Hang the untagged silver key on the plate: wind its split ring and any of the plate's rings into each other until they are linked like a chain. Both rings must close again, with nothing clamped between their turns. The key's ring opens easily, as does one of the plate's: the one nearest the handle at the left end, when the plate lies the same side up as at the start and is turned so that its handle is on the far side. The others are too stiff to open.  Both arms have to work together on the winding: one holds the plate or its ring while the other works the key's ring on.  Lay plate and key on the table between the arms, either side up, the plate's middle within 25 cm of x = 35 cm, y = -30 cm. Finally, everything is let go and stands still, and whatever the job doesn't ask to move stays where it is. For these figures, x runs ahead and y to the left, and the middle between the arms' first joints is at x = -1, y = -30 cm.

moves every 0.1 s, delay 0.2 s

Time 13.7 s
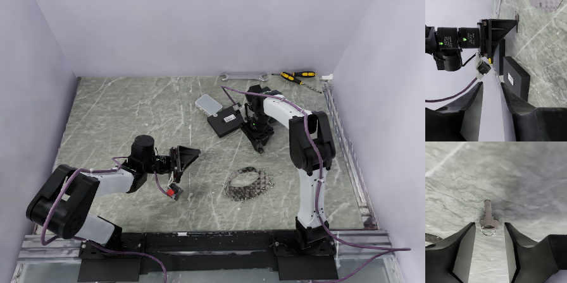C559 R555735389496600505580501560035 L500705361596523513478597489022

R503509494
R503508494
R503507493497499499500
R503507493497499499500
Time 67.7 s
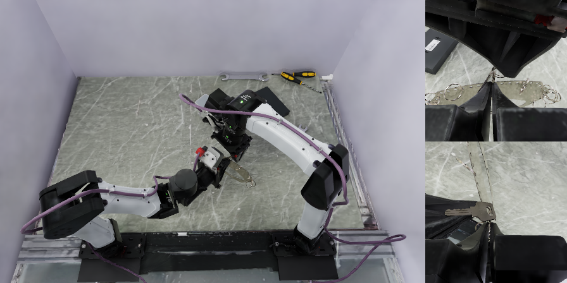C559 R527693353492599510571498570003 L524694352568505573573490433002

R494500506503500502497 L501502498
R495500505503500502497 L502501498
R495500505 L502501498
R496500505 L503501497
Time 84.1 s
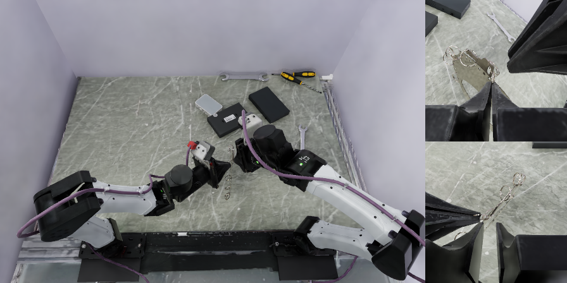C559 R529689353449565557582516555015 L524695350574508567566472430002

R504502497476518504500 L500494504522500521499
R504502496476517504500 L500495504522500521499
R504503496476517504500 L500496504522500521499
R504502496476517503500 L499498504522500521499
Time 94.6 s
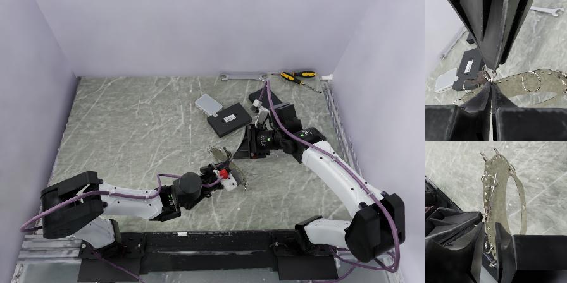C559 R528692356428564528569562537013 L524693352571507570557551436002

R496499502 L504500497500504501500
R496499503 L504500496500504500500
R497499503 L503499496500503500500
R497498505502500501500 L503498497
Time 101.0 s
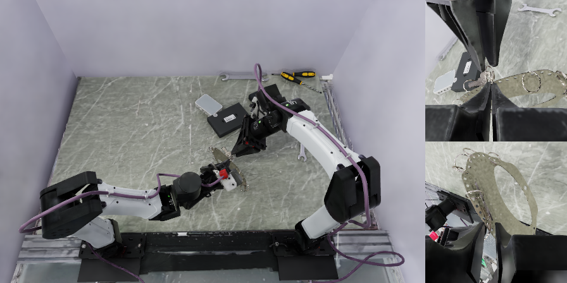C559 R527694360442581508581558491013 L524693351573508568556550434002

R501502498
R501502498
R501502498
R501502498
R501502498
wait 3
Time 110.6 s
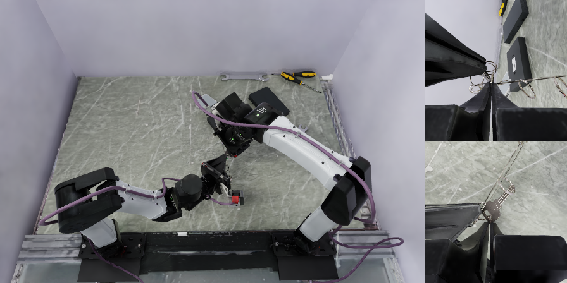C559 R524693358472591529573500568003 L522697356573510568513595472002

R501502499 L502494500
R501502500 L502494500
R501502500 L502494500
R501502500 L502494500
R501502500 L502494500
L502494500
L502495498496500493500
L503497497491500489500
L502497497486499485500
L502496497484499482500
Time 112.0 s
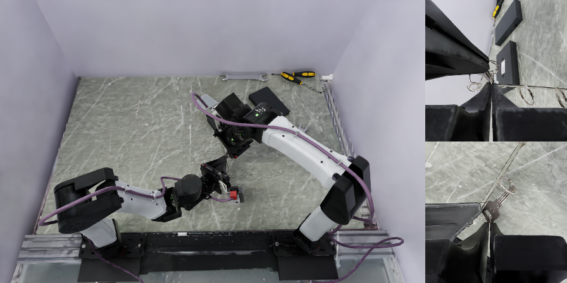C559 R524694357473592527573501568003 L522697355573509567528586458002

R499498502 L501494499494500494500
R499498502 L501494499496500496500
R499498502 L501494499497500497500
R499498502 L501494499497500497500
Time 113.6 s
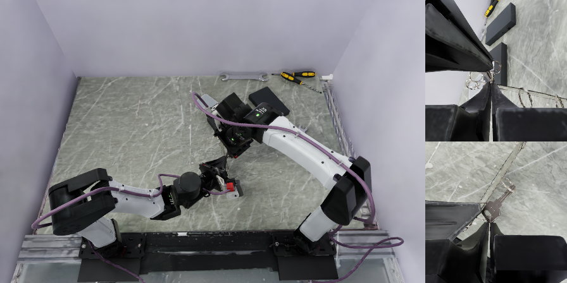C559 R524693357473592528573501569003 L522697355573509567536579450002

L501498500
L501498499
L501498499
L501498500
L501498500
L501498500
L501498500
L501498499
R500501499 L500498500
L499499501
R500501498499500500514
R500501498499500500511
R501501497499500500510
R497497500 L499507499499500503500
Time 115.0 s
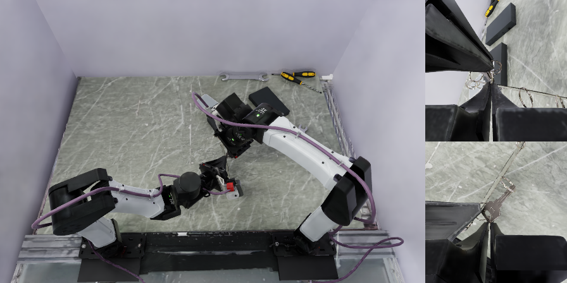C559 R525695357474593527573500569014 L522694355573506568538579452002

R492493504506500507500 L499524497491501503500
R490492504510500511500 L500532496484502501500
R490489505513500514500 L500532495479502496500
R486481509517500518500 L500532496476501493500
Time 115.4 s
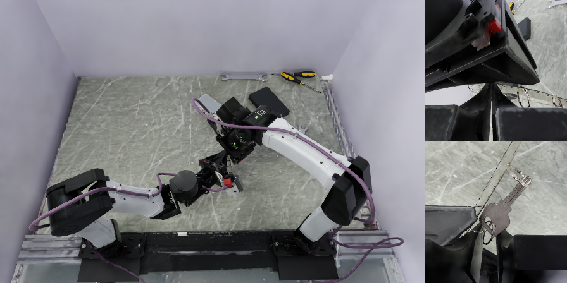C559 R528699353479595523573500568014 L523689356573498569546575453002

R482477514520500520500 L500532495474502491500
R481478515520500521500 L501532494473502491500
R480480515519500520500 L501533494472502490500
R479479516519500520500 L501533493472502490500
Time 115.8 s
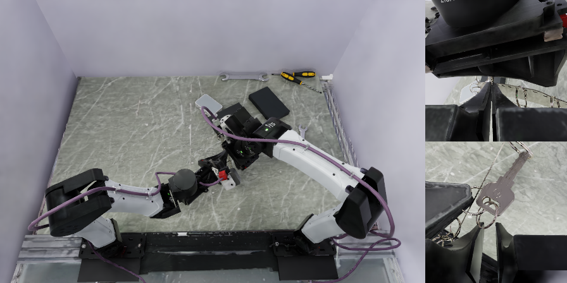C559 R531700351472591531573499568014 L523689357572497569558558443002

R478477517520499520500 L501533492472503490500
R478476517520499520500 L501533492472503491500
R477474517517499518500 L501533492477503496500
R477472517514499515500 L500534492482503501500
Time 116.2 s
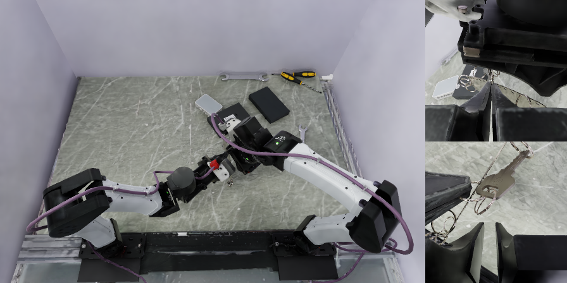C559 R532702351464585540574499568014 L523689356572497570566535434002

R476472517512499513500 L500535493487503506500
R479475514510499511500 L499534494490503508500
R480476513509499510500 L498534494491502510500
R481477512509499510500 L498534495491502510500
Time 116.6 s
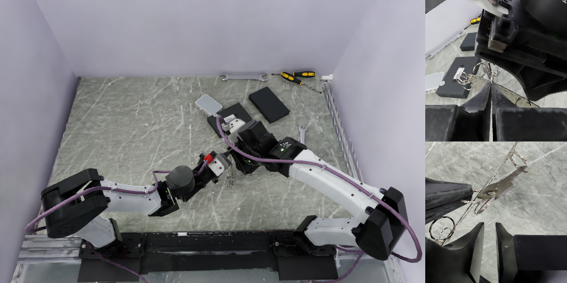C559 R531700352460581544574499568014 L524689356572496569568525431002

R483478511508499509500 L498533495492502510500
R486480510507500508500 L497529496494501509500
R490483508505500506500 L497524497496501508500
R493487506503500505500 L496520498497500507500
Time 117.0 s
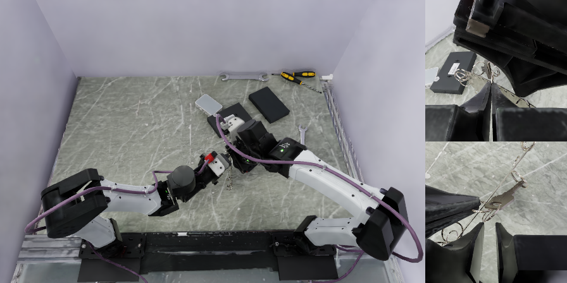C559 R528698354456577547573500568014 L524692355573502568566523428002

R496491504502500503500 L497516499498500505500
R498496501 L497511500499500504500
L499505500
L500502500
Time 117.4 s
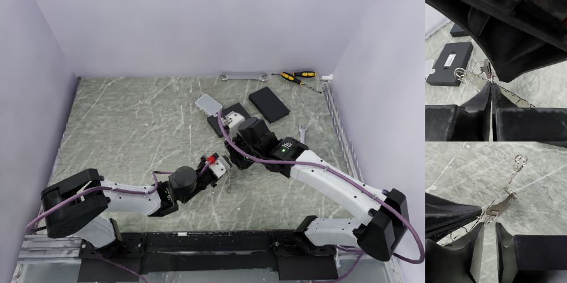C559 R526695356453573550573500568014 L523696354573507568564525427002

hold
hold
hold
hold
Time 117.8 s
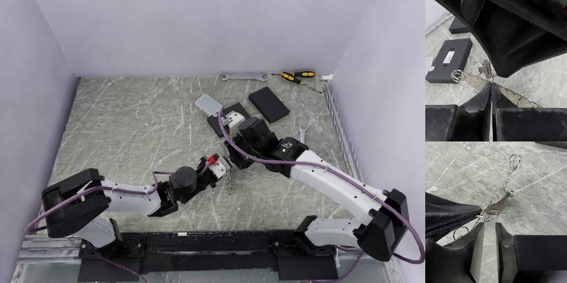C559 R526694356453573550573500568014 L523697354573509567564525427002

hold
hold
hold
hold
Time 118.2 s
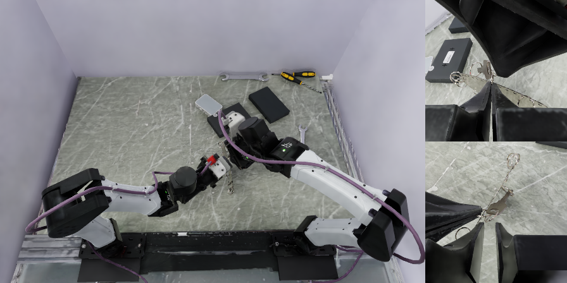C559 R526694355453573549573501569014 L523698354573509567564525427002

hold
R503499498
R504497496
R504495496494506499500
R504494496490512498500
R502495498485517498505
R503505499481520495505
R505513498479521493506
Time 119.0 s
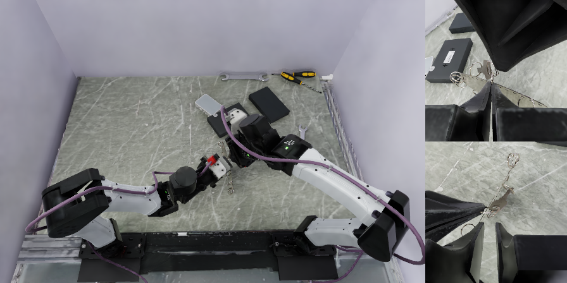C559 R525689355454574549577506563015 L523698354573509567564525427002

R508515497478522493500
R509513497479523493500
R509512497479523493500
R510512499479524493500
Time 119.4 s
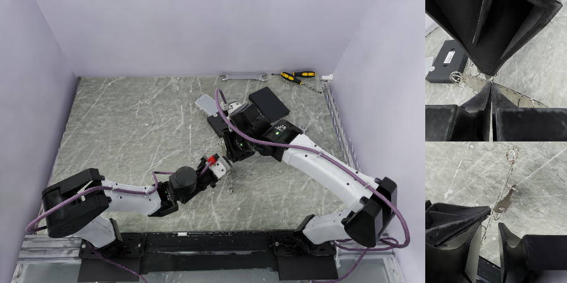C559 R523689355463583542587515548020 L523697354573508567564525427002

R511513500478524492500
R512514499478524492500
R511513498478523493500
R510514495477523493500
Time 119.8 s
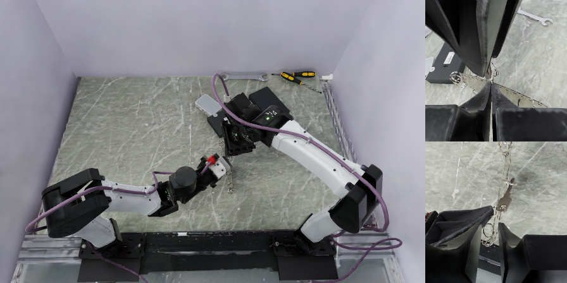C559 R523689357473590534595519526020 L523697354573508567564525427002

R510513494477523494500
R509513494476522494500
R510514494476522494500
R510513493481516494500
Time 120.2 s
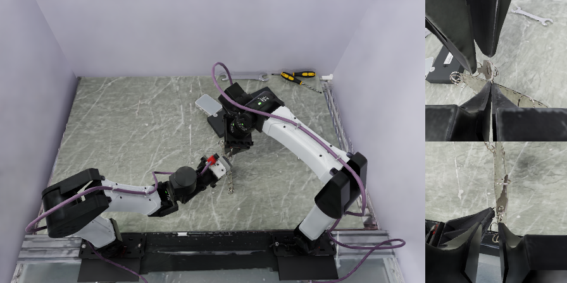C559 R523690359480595523598519503020 L523697354573508567564525427002

R509512491486511494500
R509510489490505495500
R508508491493503495500
R507508494494502496500
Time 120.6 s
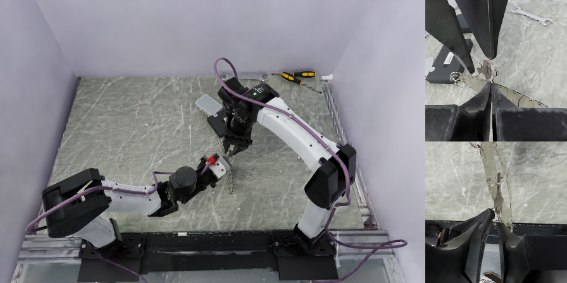C559 R524691359484598514598517488020 L523697354573508567564525427002

R507508495494501496500
R506508496495501496500
R505507498496501497500
R503504499
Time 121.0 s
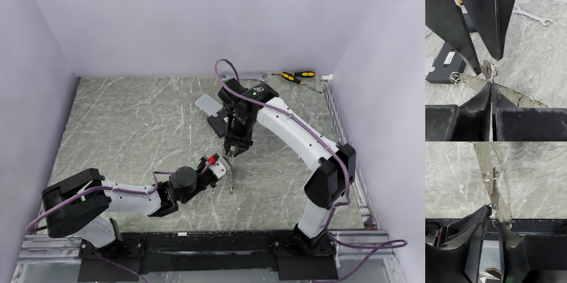C559 R525692357487599510598515486020 L523697354573508567564525427002

hold
hold
hold
hold
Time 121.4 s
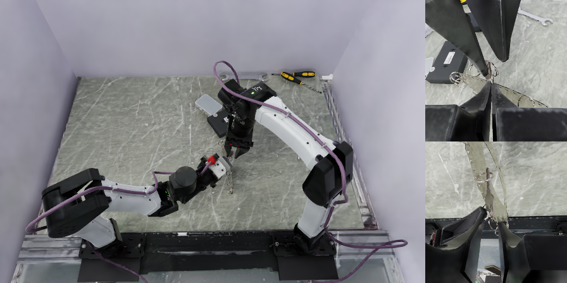C559 R526693357488599508598513485020 L523697354573508567564525427002

R501500500
R502501500
R502502500501500500493
R502503500501500499493
R502504500501499499493
R502505500
R501506500
R501506500
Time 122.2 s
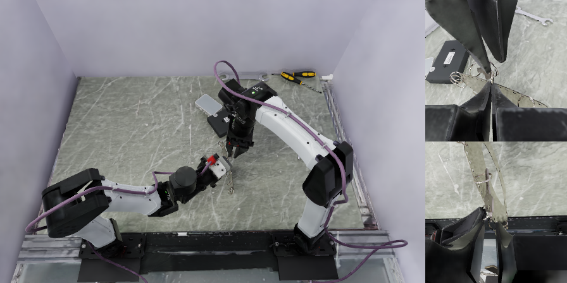C559 R526693357488599508598513485013 L523697354573508567564525427002

R501505500
R501504501
R501504501
R501504501
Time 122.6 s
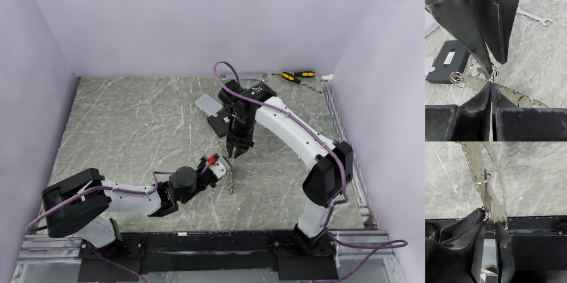C559 R526693357489599508598512485013 L523697354573508567564525427002

R501503501
hold
hold
R500498500
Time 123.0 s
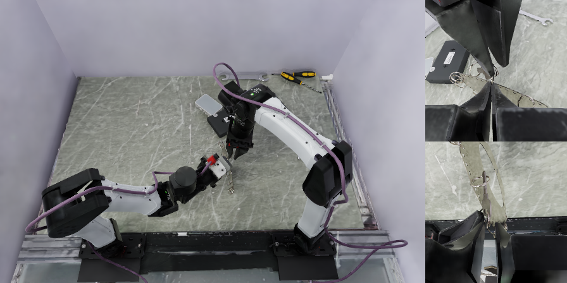C559 R526695357489599508598512485013 L523697354573508567564525427002

R501498499
R501498499
R500497499
R500497499
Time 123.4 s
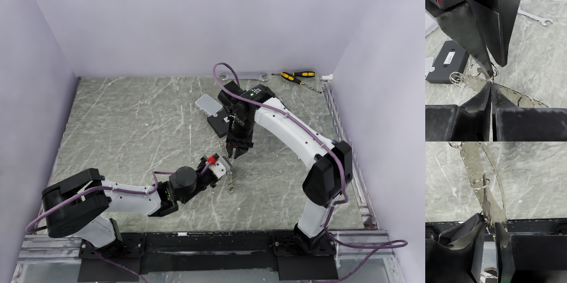C559 R526695358489599509598512485013 L523697354573508567564525427002

R500497499
R500497499
R500497499
R500498499
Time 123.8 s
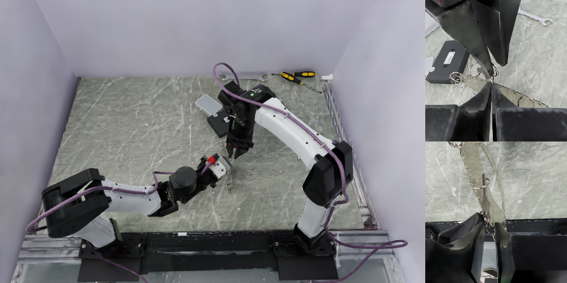C559 R526695358489599509598512486013 L523697354573508567564525427002

R500498500
R500498500
R500498499
R500498500
R499498500
R499498501
R499498501
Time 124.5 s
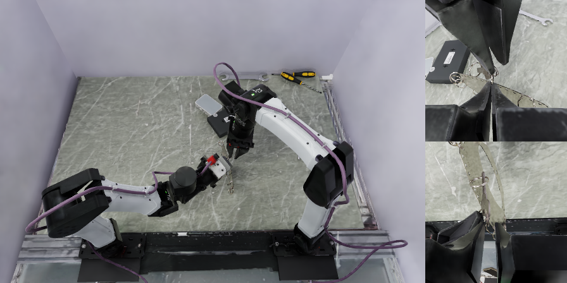C559 R526694357489599509598512486013 L523697354573508567564525427002

hold
hold
hold
hold
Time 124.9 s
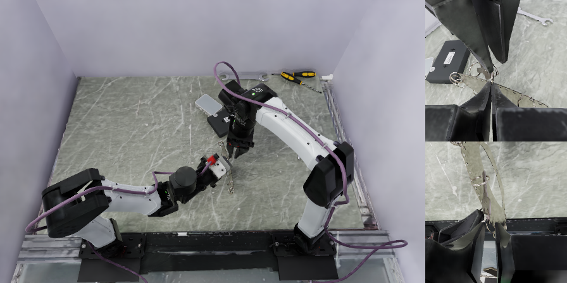C559 R526694357489599509598512486013 L523697354573508567564525427002

hold
L500499500500500499500
L501498500
L501497500
L501497500
L501497500
L501497500
L501497501
L501497501
L501497501
L501497500
L501497500
L501498500
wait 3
L500499500500500499500
L500498500
L500498500
L501498500501501498500
L501498500
L500498500
R499501500500500500495
R499501500500501500495 L500503499
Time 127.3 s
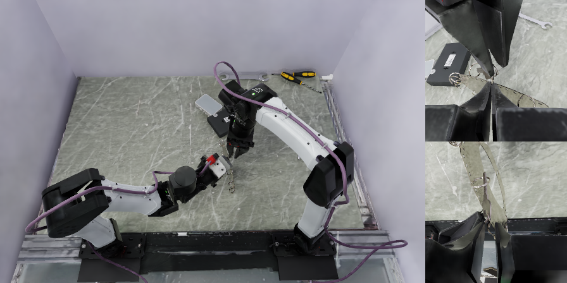C559 R526694357489599509598512486013 L523695354574506567564525428002

L500503499
L499503500
L499503500
L499503500
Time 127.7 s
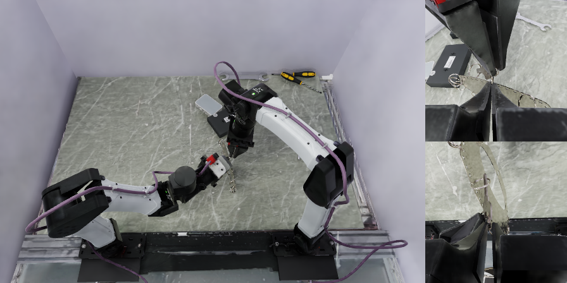C559 R526693357489599509598512486006 L524695354574505567564525427002

L499503499
L499503499
L499503499
L499503500
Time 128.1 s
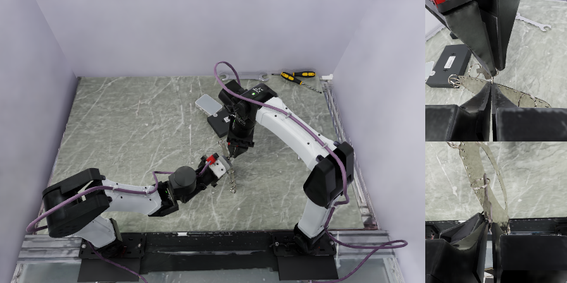C559 R526694357489599510598512485006 L524695354574505567564524427002

L499503500
L499503500
L499502500
L499502500
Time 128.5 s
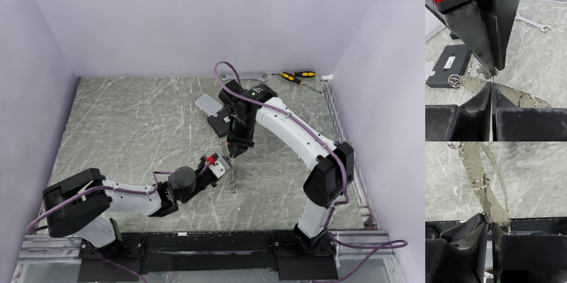C559 R526694357489599510598512485006 L524695354574505567564524427002

L499502501
L499502501
L499502501
L499502501
L499502501
L499502501
L499502501
L499502500
L499502500
R501501499500499500493 L499502500
R501501499500499500493
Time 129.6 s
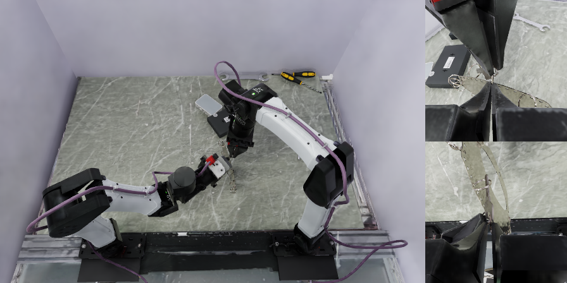C559 R526694358489599510598513485006 L524696354574505567564524427002

hold
hold
hold
hold
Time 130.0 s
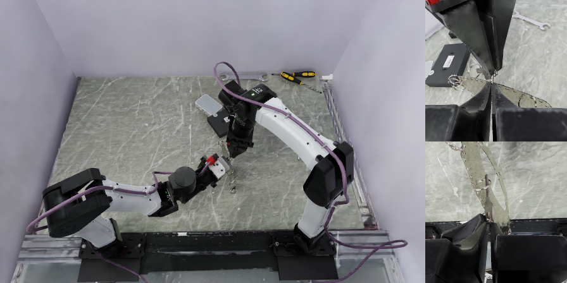C559 R526694358489599510598513485004 L524696354574506567564525427002

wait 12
R501499499500500500514
R501499499500500500506
hold
R500498500
R500498500
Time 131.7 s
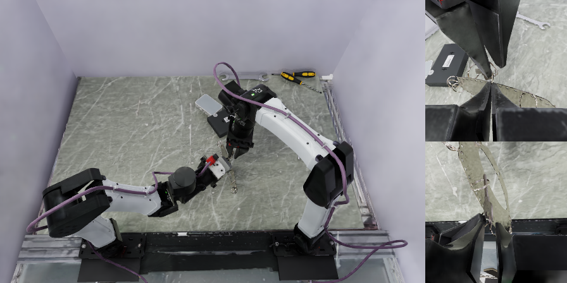C559 R526694357489599509598512486010 L523696354574506567563525427002

R500498500
R500498501
R500498501
R499498501
R499498500
R499498501
R500498501
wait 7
L500500500
L500500500499500501500
hold
L500501500
hold
hold
hold
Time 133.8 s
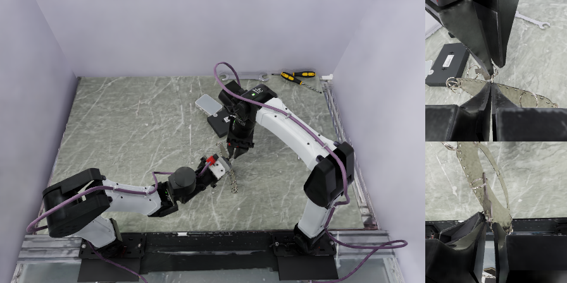C559 R526694357489599510598513486010 L523697354574506567563525427002

hold
L501498500
L501496501
L501496501
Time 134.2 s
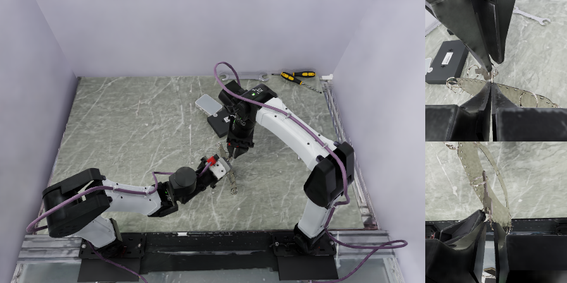C559 R526694357489599510598513486010 L523698354574508566563525426002

L501495501
L502496501
L502497501
L501498500
hold
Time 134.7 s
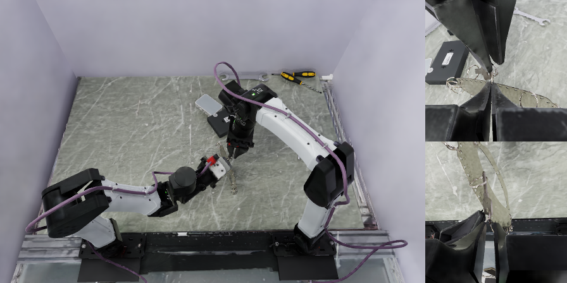C559 R526694357489599510598513486010 L523697354574508566563525427002

hold
hold
R500500500500500500490
R500500500500500500490
R500500500500500500495
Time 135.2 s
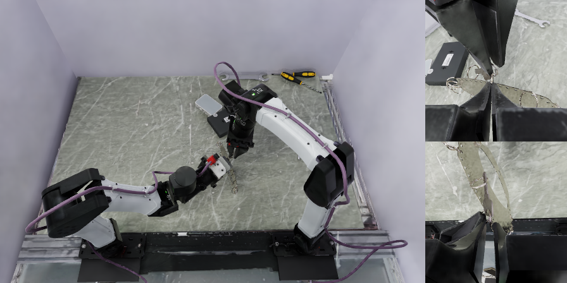C559 R526694357489599510598513486005 L524697354574507566563525427002

hold
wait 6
R499500500501493499497 L500500501502500502500
R499500500503486499497 L499500501504500503500
R499500500505480498497 L499500501506500505500
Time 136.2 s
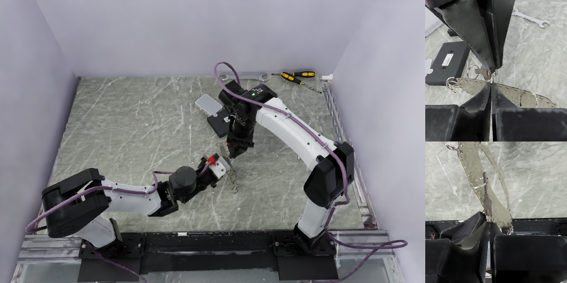C559 R526694357489599510598513486003 L524697354574507566563525427002

R499502500506476498497 L499500502507500506500
R498502500507473498497 L498501503507500507500
R498501501507472498497 L498501504507499507500
R499502501507472498497 L498501504507499507500
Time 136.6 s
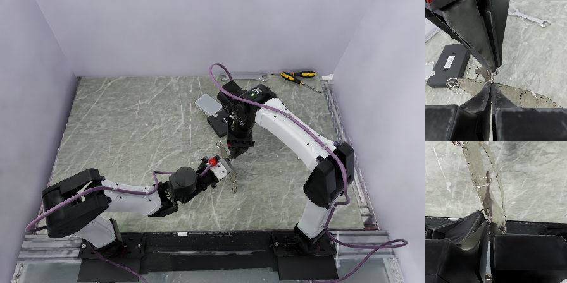C559 R526693357488599511599512504003 L524696354575507566562530427002

R499503501507472497497 L498501504507499507500
R499503501508472497497 L498502504507499508500
R499503501508472497497 L498502504508499508500
R499504501507472497497 L498502503508499508500
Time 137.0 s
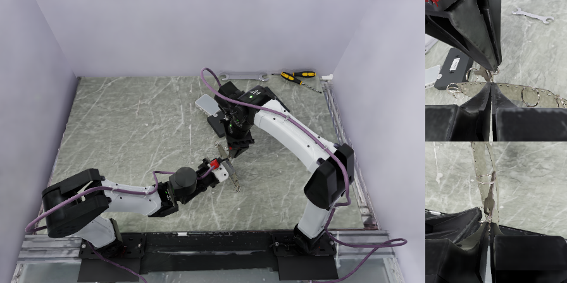C559 R526693357486598514595509529003 L523696354575507566560536428002

R499505500507472498497 L498503503507499508500
R499507500507472497497 L498504503507498508500
R499508500507471497497 L498505504507498508500
R499507500505478498497 L497505504511498512500
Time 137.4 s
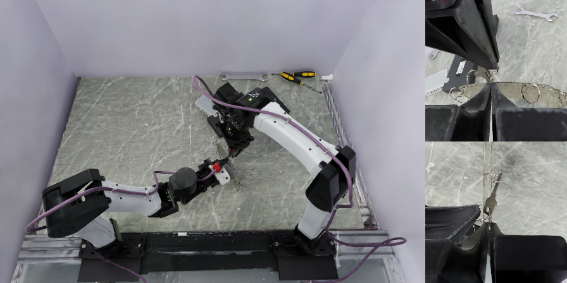C559 R526692357484597517585505552003 L524695354575506565557544430002

R499508501503485498497 L497505505515498516500
R499508501501492499497 L497505505518498519500
R499509500500495499497 L497505506520499521500
R499508500500497499497 L496505506521499522500
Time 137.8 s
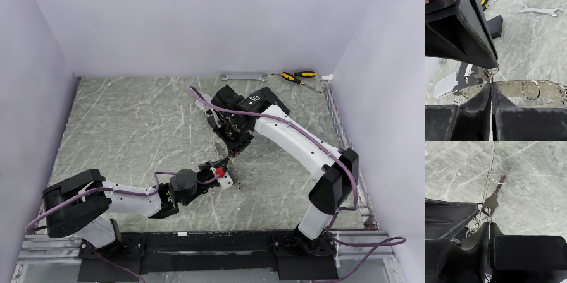C559 R526692357482597518575501566003 L523695354575506566552556436002

R499509500 L496504506522499523500
R499508499 L497504506523499523500
R500506499 L497502506523499522500
R500503500 L497501505518498516500
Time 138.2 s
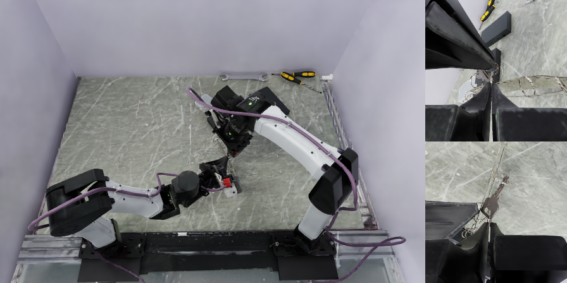C559 R525693357482597518574501568003 L523695354575508565538576447002

L496500505512498510500
L497499504507497505500
L497499504505498503500
L497499504504498502500
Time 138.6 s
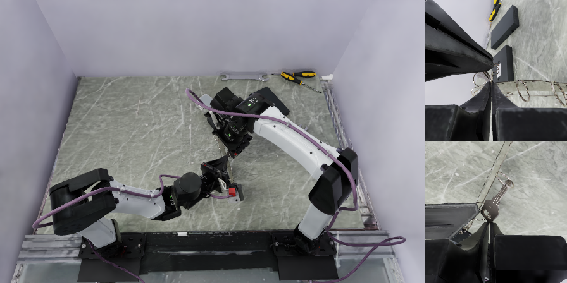C559 R525693357482597519573501568003 L523696355575509566528586457002

L498499504503498501500
L498499504502498500500
L498499503
R500501498 L498499502
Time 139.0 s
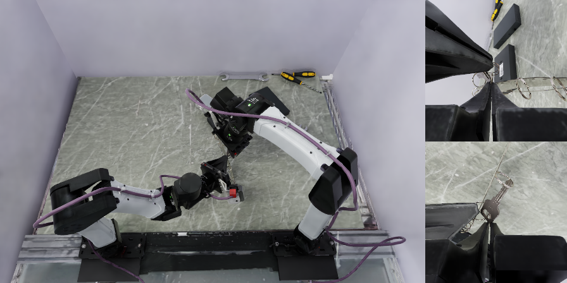C559 R525693357482596519573500568003 L523696355575509566526587459002

R500501498 L498499502
R500501498 L498500501
R500501498
R500501498
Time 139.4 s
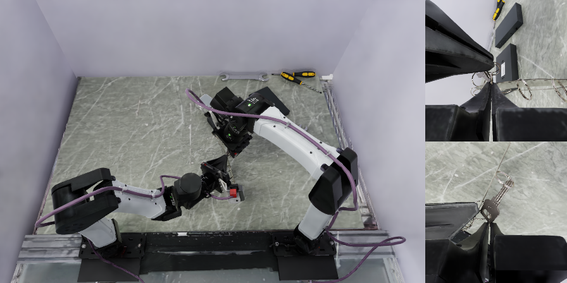C559 R525693357482596519573500568003 L523696355574508567527588460002

R500501498
R500501498
R500501498
hold
